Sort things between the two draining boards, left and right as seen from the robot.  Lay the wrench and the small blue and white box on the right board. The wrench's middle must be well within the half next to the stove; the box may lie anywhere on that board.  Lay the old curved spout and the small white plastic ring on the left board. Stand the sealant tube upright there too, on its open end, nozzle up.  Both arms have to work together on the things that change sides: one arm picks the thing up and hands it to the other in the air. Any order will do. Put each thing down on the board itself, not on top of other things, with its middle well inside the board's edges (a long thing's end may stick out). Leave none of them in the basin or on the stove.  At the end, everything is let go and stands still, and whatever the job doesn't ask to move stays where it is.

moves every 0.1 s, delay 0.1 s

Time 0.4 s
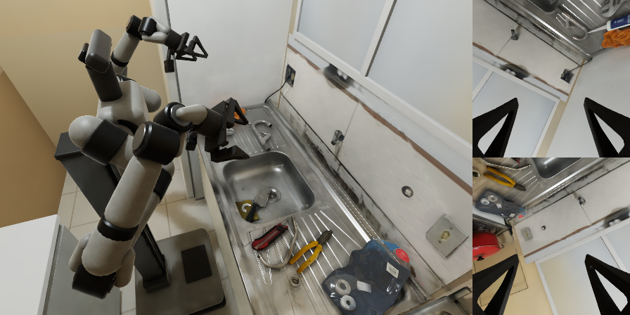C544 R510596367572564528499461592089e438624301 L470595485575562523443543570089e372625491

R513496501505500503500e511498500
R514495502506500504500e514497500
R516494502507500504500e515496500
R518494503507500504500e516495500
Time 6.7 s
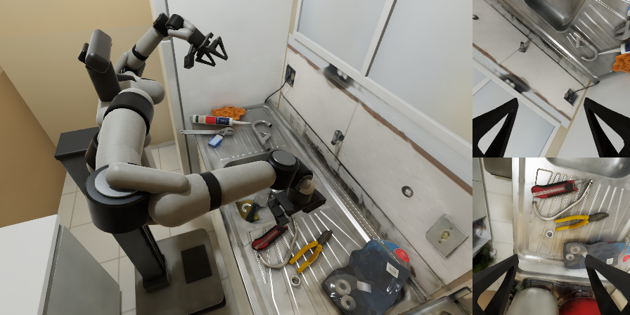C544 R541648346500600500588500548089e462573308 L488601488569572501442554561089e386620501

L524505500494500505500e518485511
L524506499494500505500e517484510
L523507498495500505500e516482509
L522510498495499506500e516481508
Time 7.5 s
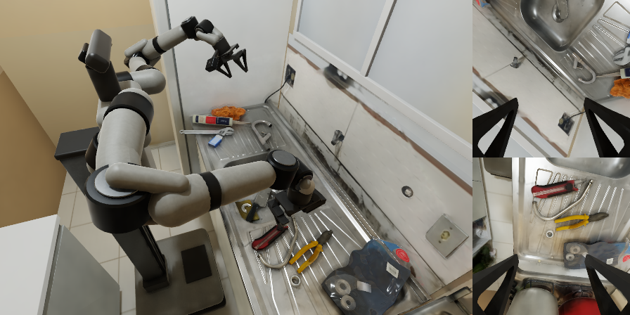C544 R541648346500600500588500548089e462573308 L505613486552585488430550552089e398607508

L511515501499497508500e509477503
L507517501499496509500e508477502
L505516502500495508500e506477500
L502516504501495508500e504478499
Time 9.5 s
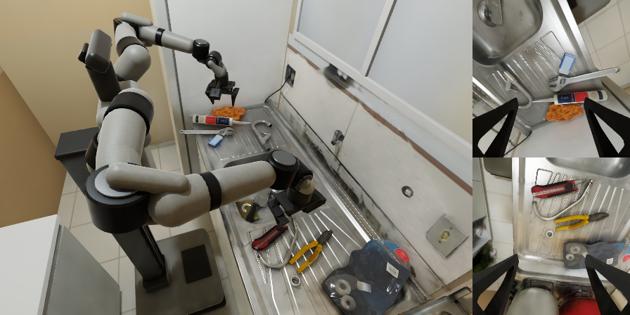C544 R541648346500600500588500548089e462573308 L486651492501600498403501523089e398576504

L495502507502498500500e496496498
L497502503e498498499
Le499499499
hold
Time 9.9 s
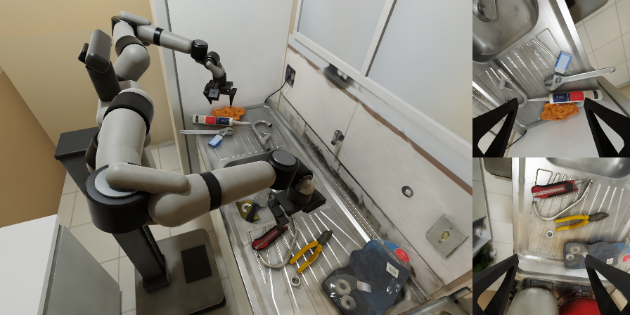C544 R541648346500600500588500548089e462573308 L484652494500600500402500521089e397575503

hold
L502499502
L501499502
hold
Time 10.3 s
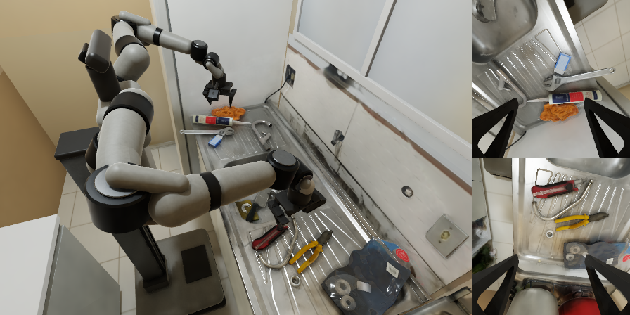C544 R541648346500600500588500548089e462573308 L484652494500600500402500521089e397574503

hold
hold
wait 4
R501510496500503501467
R503520492500506501467
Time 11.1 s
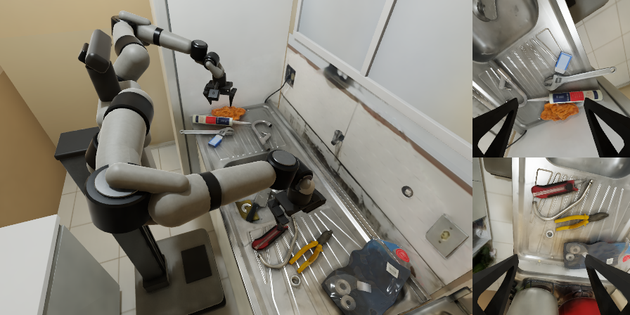C544 R542648346501600500588499547082e462573308 L484652494500600500402500521089e397574503

R505537485499511501481
R505551482500514501500
R505559479500516501500
R506561479500517502500
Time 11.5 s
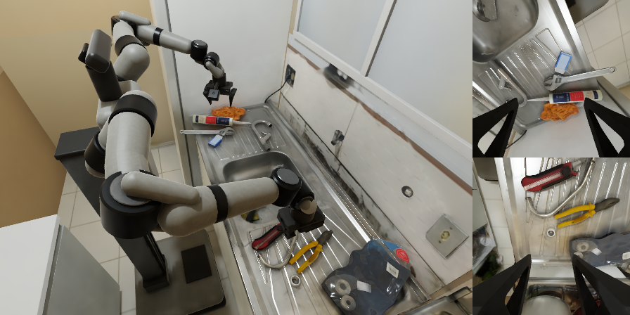C544 R545662339502600500595498532055e465578308 L484652494500600500402500520089e397574503

R506561480500517502500
R506561481500516501500
R505553484501514501500
R504544488501512501500
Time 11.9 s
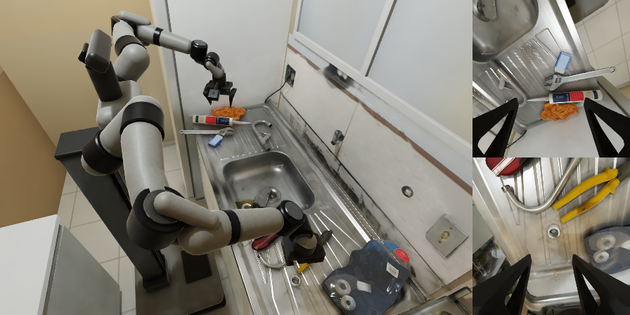C544 R548685330501600499600499509055e472590309 L484652494500600500402500520089e397574503

R504530493501509501500
R502522496501506501500
R501511500
R500505501
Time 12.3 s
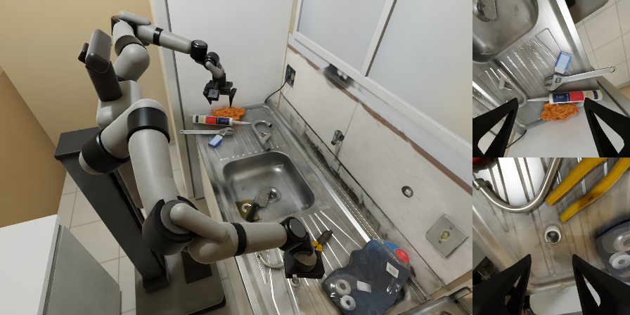C544 R550696326500600499600500499055e475598311 L484652494500600500402500520089e397574503

R500501502
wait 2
R501513503
R501523504
R498527505
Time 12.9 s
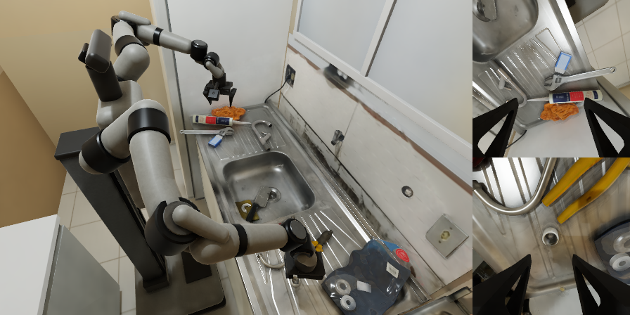C544 R551699326500600500600500497055e476600311 L484652494500600500402500521089e397574503

R498516504
R501511502
R502511500
R500513501
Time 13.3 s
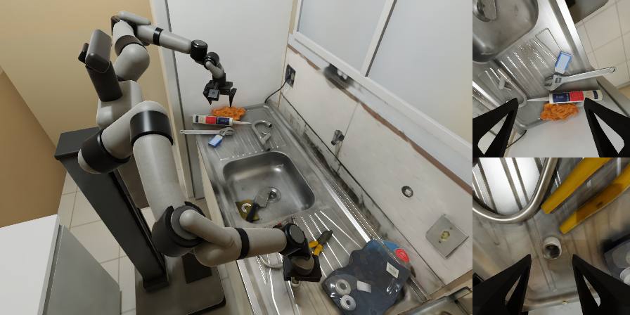C544 R550705327500600500600500496055e477605313 L484652494500600500402500521089e397574503

R498512503
R500509502
R501508501
R500508501
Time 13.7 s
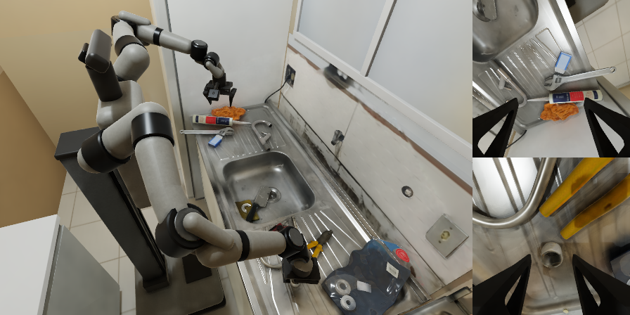C544 R550709327500600500600500496055e478607314 L484652494500600500402500521089e397574503

R499509502
R500506501
R500504501500499500460
R500501501500499500460
